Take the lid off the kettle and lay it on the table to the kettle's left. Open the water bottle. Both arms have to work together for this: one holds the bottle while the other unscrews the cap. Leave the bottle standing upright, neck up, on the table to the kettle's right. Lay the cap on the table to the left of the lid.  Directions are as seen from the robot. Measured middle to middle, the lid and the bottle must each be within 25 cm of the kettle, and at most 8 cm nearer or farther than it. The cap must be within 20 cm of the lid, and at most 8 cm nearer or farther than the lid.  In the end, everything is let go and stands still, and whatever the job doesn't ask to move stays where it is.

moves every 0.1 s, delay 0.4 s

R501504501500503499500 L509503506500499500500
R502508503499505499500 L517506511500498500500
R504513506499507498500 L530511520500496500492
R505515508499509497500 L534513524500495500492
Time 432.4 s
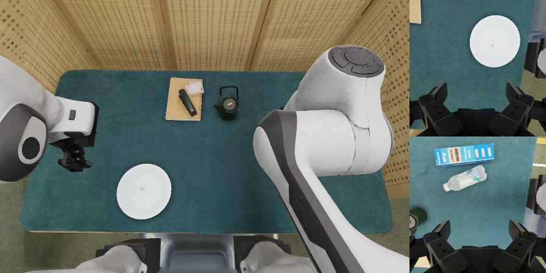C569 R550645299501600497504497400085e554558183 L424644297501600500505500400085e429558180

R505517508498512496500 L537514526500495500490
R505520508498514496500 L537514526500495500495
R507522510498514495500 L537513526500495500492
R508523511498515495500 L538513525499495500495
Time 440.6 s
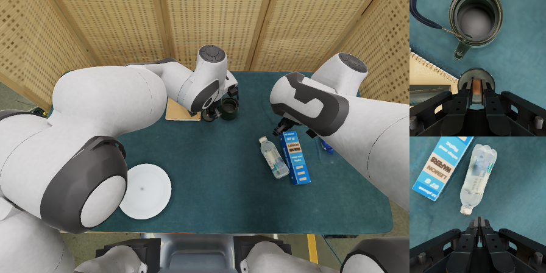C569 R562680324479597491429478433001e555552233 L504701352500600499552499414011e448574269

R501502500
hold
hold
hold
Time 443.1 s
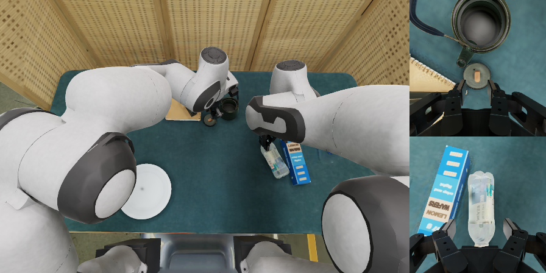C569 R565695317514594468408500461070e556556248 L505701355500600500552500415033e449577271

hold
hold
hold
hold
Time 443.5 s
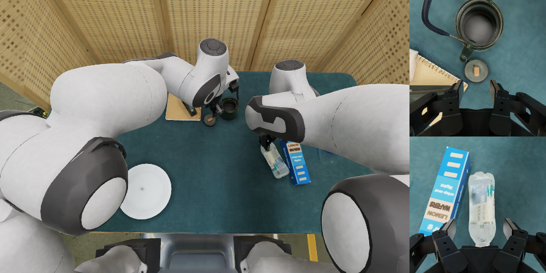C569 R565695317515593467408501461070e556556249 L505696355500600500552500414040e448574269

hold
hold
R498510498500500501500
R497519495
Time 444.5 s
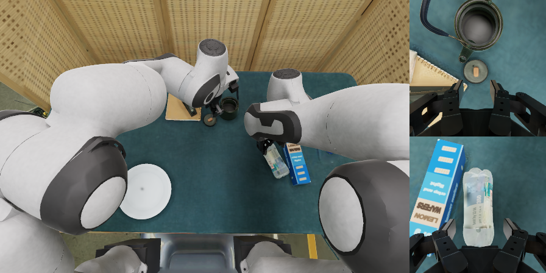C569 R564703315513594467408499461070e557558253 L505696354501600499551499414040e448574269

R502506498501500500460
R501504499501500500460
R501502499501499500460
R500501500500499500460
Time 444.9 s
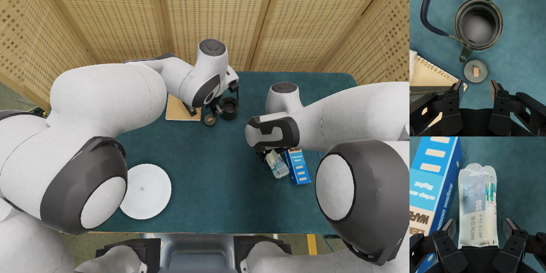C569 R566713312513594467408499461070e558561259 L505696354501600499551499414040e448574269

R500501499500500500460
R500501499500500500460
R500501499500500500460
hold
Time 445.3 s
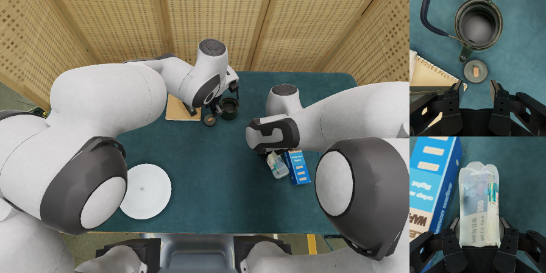C569 R566714312513594468408499461053e558562259 L505696354501600499551499414040e448574269

R500496499
R500492499
R501481499
R501472501
R500469501
R499473499
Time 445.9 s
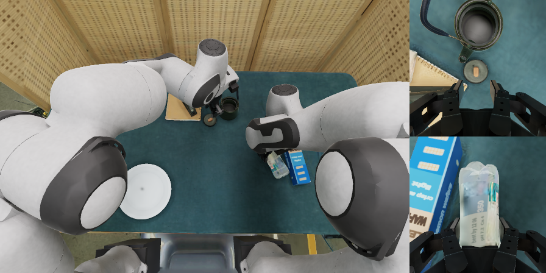C569 R566714311513594468408499461053e558561258 L505696354501600499551499414040e448574269

R499482499
R500489499
R500495500
R500497500
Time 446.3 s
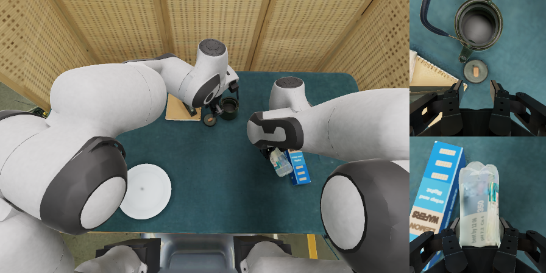C569 R566704312513594468408499461053e557558252 L505696354501600499551499414040e448574269

R500497501
R500497501
R500497501
R500497500
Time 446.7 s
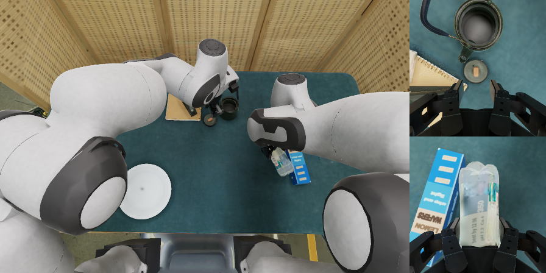C569 R566701311513594468408499461053e556556249 L505696354501600499551499414040e448574269

hold
hold
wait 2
R499492503502498503490
R498484506504495507490
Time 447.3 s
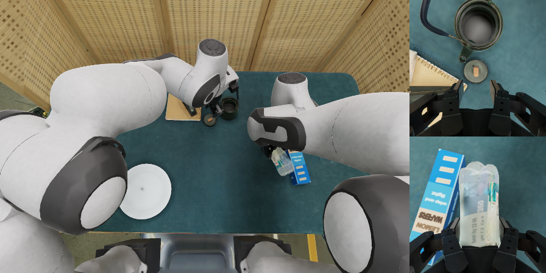C569 R566700311513594468408499461053e556556247 L505696354501600499551499414040e448574269

R498474510507493511490
R497472511508491513490
R496473515509489516490
R495475517509488518490
R495480520510489518490
R495484521510489518490
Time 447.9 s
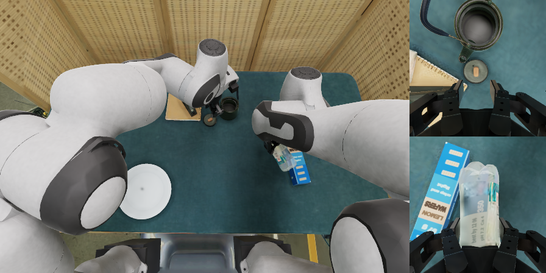C569 R565692315504597476412492452053e555554241 L505696354501600499551499414040e448574269

R494491522510488518490
R495496523509488518490
R495500525509488518490
R494500525510488518490
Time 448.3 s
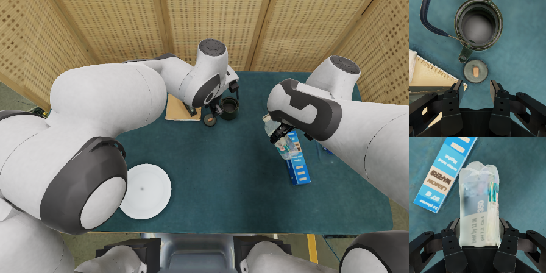C569 R563682322482598489426479436053e555552235 L505696354501600499551499414040e448574269

R495499525510489518490
R496499524509489518490
R496500523509488518490 L503490500500501500500
R496500522510488518490 L506480500500503500500
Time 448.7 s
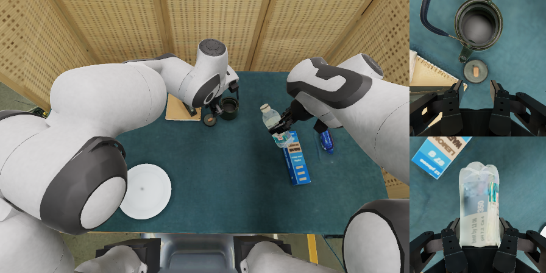C569 R560681332458591496447472420053e559554241 L505696354501600499551499414040e448574269

R496501521510489518490 L510466499500506501500
R496501521509489518490 L512461499500507501500
R497505520509488517490 L519461500500508500505
R497507519509488517490 L524464500499510500505
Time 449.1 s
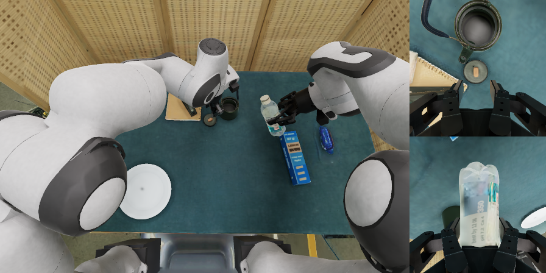C569 R558680341436577499470474408053e564559253 L506694355501600500550499414040e448573268

R498515515509488517490 L532471500499511500506
R498521512509488517490 L537476501499511501500
R500527508507490515490 L542487501500512501500
R500528505505492513490 L544493502500512501500
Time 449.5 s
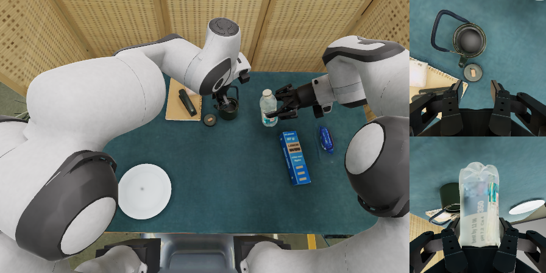C569 R556681349418558496493484402053e573569265 L512677354501600500540500408043e448570264

R501525503503495507490 L545499502500511501500
R501522501501497503490 L544501503500511501500
R500513500 L544502503500511501500
R500509500 L542502503500511501500
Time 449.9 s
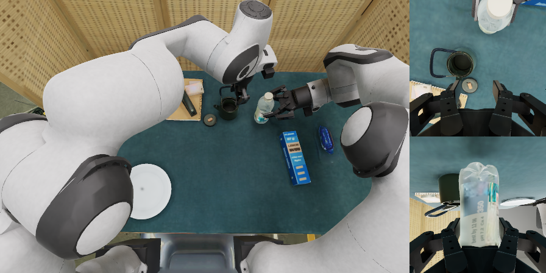C569 R555690353408538488512497401053e582584277 L529668354501600500522500402047e453573265

R501505499 L533500503500508501500
R501503499 L526500502500506500500
R501503499 L511500502500503500500
R501503499 L503500502
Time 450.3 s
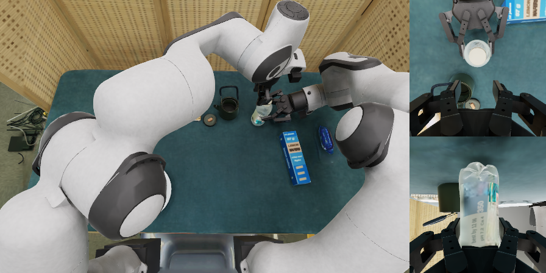C569 R555698353407533486515501401053e586593282 L548669354501600500505500400047e463583270

R501503499 L498501502
R501503499
R500502499
R500502499
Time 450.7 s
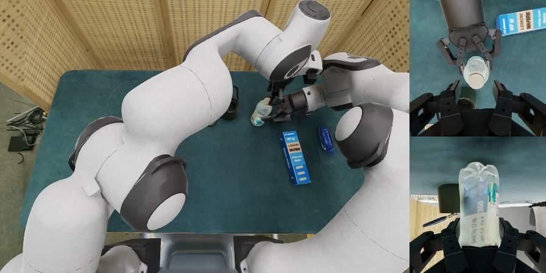C569 R555698353407533486515501401053e586593282 L557669354501600500497500400047e469591272

R500502499
hold
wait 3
L501506499
L501513499
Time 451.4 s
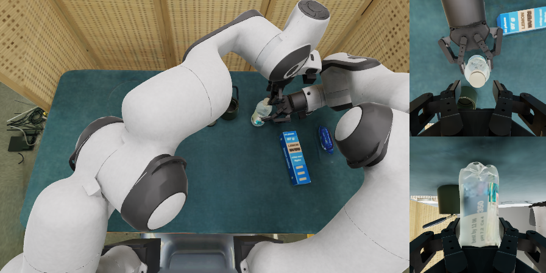C569 R555698353407533486515500401053e586594282 L556669354500600500497500400047e469592272

L501518500
L500518501
L500513500
L500509500
L500505500500500500460
L500504501500500500460
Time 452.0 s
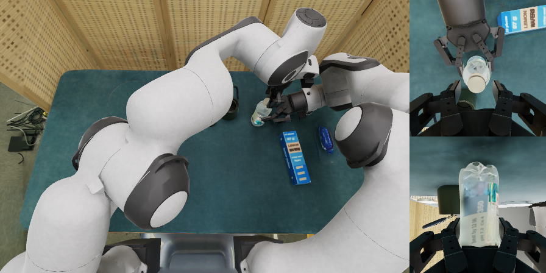C569 R555698353407533485515500401053e586594282 L556674354500600499497499400047e470593273

L501502500500500500460
L501501500501500500465
L500500500501500500472
L500500500500500500472
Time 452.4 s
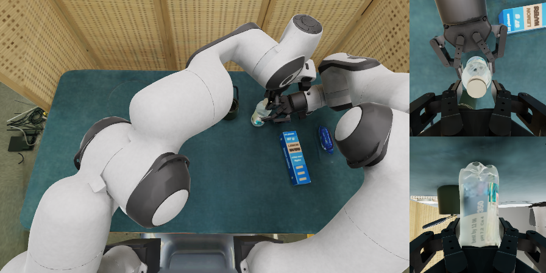C569 R555698353407533485515500401053e586594282 L556678354500600499498499400039e470594273

L500500500500493500472
L500500500500486500490
L500500500500474500490
L500500500500464500490
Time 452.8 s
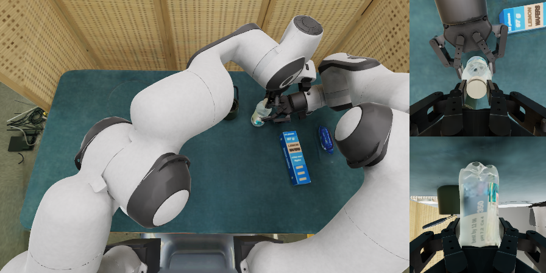C569 R555699353407533485515500401053e586594282 L556678354500600500498500400028e470594273

L500500500500459500490
L500500499500455500490
L500500499500454500490
L500500499501454500490
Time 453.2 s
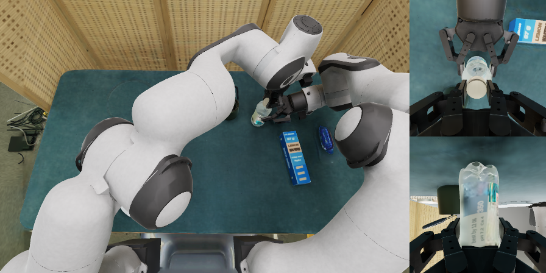C569 R555699353407533485515500401053e586594282 L556678354500600500528500404028e471594273

L501499499501456500490
L501497499500459500490
L501497499500459499490
L501497499500459499490
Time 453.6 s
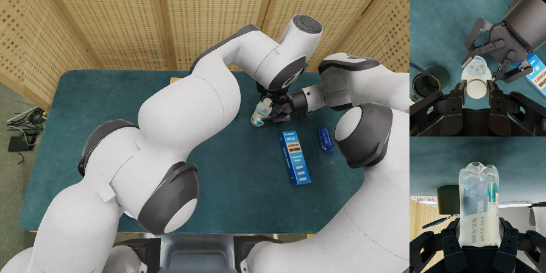C569 R555699353407533485515500401053e586594282 L556678354500600499583500444028e473593271

L501499499500459500490
L501500499500459500490
L502500499500468500490
L502499499500476500490
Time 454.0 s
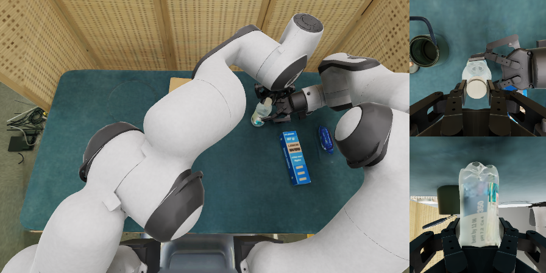C569 R555699353407533485515500401053e586594282 L556677354500600500600500507028e475592268

L502494499500488499490
L502490499
L502485499
L501483499
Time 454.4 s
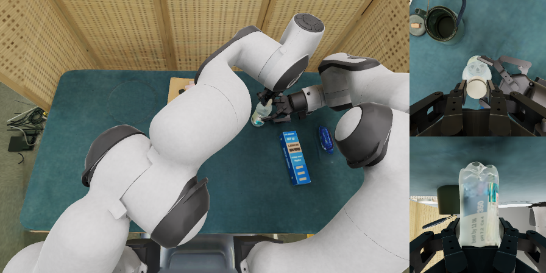C569 R555699353407533485515500401053e586594282 L556677354499600500582500557028e477592267

L499488499
L499491500
L499497500
hold
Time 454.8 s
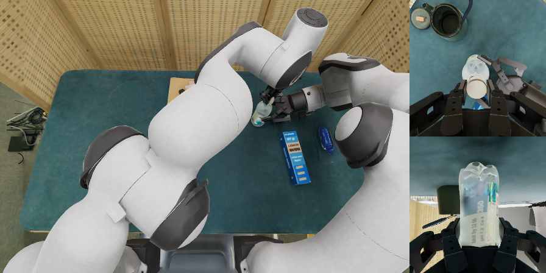C569 R555699353407533485515500401053e586594282 L557672354500600501578499562028e477591266

hold
hold
R501500500500500500532 L489499499
R502500501500500500532 L480497497
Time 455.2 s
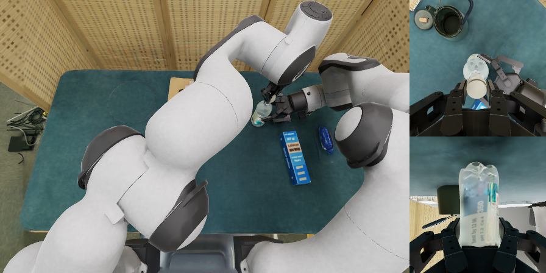C569 R555699353407533485515500401053e586594282 L557669354500600501578500562028e476590265

R503499501500500500532 L464497494
R503495503501501500524 L456498492
R510490505501501501516 L447504490
R516488505500501501507 L445506490
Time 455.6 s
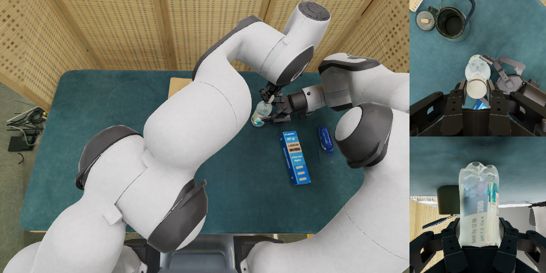C569 R555699353407534485516500401057e586594282 L554669354500600500578500562028e475588265

R524486505 L444507489
R527485507 L445505490
R528484508 L445506490
R528485507 L445507490
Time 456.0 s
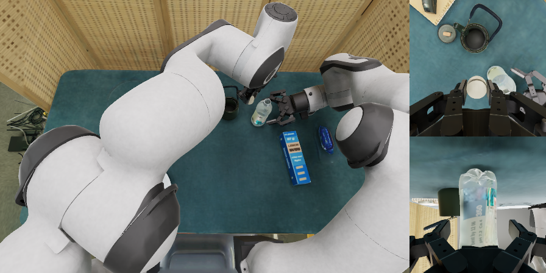C569 R558699353407535486515500401085e587594282 L535669351500600500578500562028e465575259

R523486506 L446512489
R519487506 L447515490
R509491505 L453526491
R502494503 L458534493
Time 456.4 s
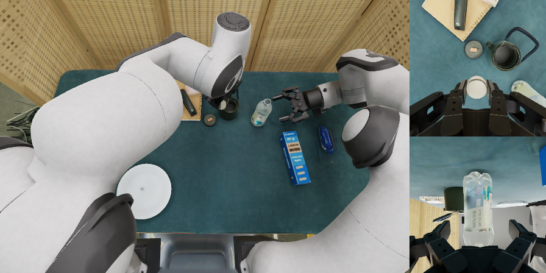C569 R570695355407534486514499401085e591596281 L511671347500600500578500562028e454564252

R498496501 L473546495
R499495502 L484553497
R500494502 L496556499
R500494502 L499554500
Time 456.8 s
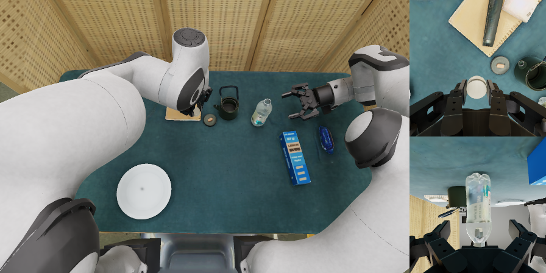C569 R576692356407534486515499401085e593599281 L489680344500600500578500562028e447561249

R499495502 L500540502
R499498501 L499531502
L501520501
L501516500
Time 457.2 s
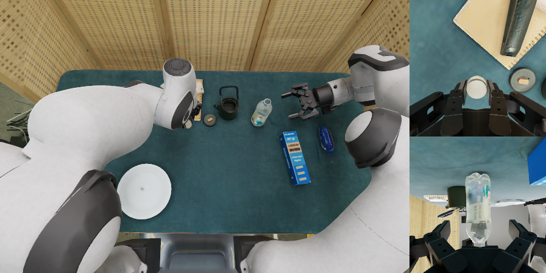C569 R576692356407534486515499401085e593599281 L482702342500600500578500562028e450565256

L501509501500500500522
L501504501500500500522
L501499501500500500522
L501498500500500500514
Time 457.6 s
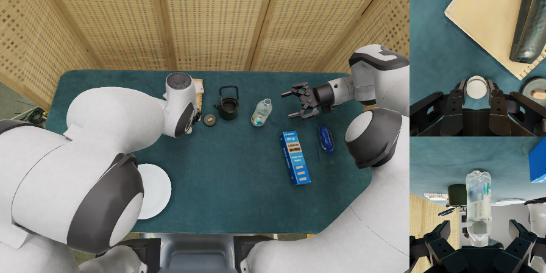C569 R576691356407534486515500401085e593598281 L482714342500600500578500562028e454571263

L500487500500500500505
L500476499
L500462498
L499457498
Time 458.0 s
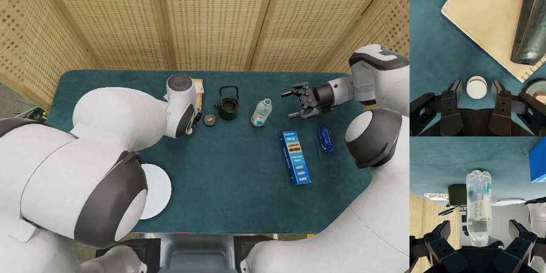C569 R576691356407534486515500401085e593598281 L482716343500600500578500562047e454572264

L499463498
L499471498
L499488498
L500498499
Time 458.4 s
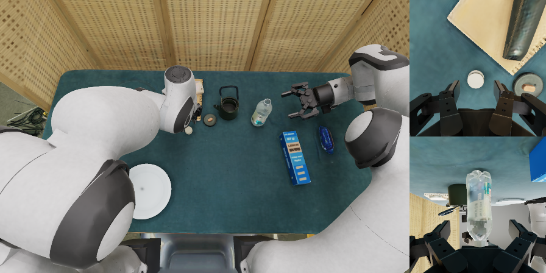C569 R576691356407534486515500401085e593598281 L482705343500600500578500562050e452568259

L499503499
hold
hold
hold
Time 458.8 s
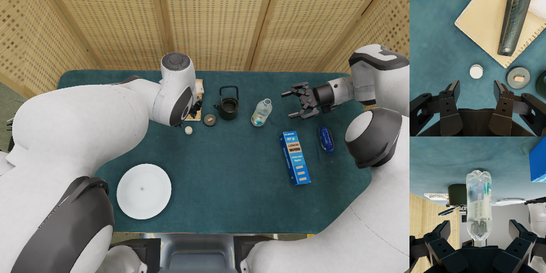C569 R576691356407533486515500401085e593598281 L482695343500600500578500562050e448563253

hold
hold
hold
hold
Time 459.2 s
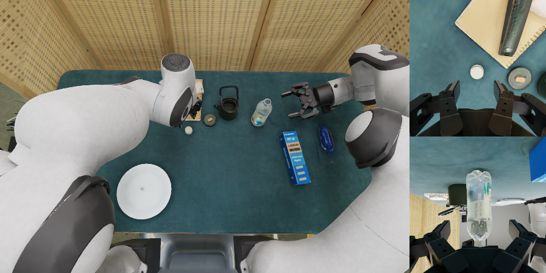C569 R576691356407533486515500401085e593598281 L482695342500600500578500562050e449563254

hold
hold
hold
hold
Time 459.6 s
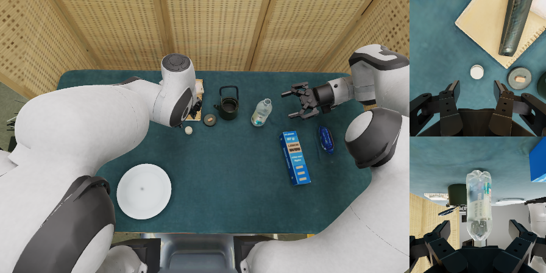C569 R576691356407533486515500401085e593598281 L482695342500600500578500562050e449563254

hold
hold
hold
hold
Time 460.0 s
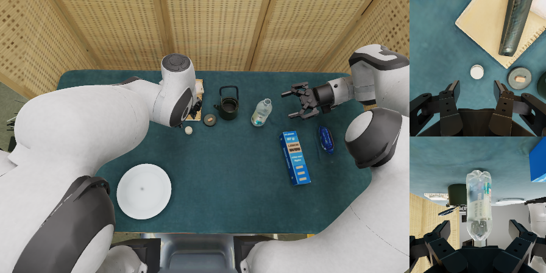C569 R576691356407533486515500401085e593598281 L482695342500600500578500562050e449563253

done
